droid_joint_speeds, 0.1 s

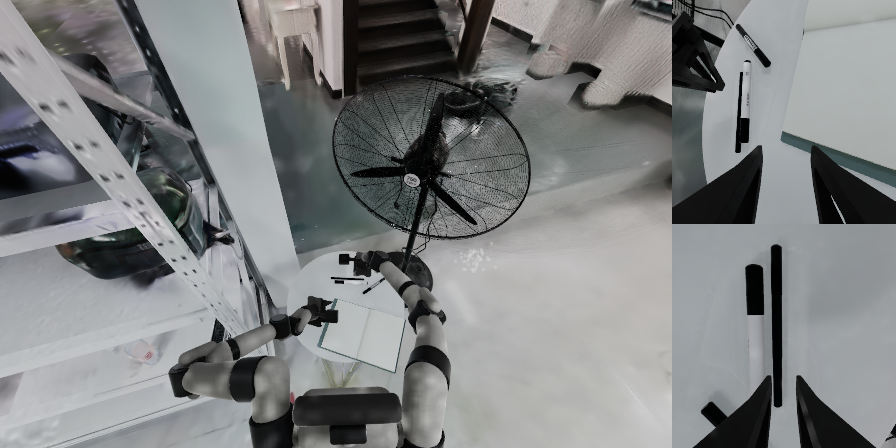R joints -50 14 -50 -56 -6 22 -60, 578 -66 57, 9 34 -93, 99 -9 6, 17. L joints -34 62 -66 -121 -11 10 -14, 407 49 99, 45 -62 -64, -79 6 -61, 35. Camera -73 2 1182, 64 1 -77, -3 -100 -3

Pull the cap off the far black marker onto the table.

[0.06, -0.08, 0.06, 0.13, -0.09, -0.09, 0.01, 0.80, 0.00, 0.00, 0.00, 0.00, 0.00, 0.00, 0.00, 0.60]
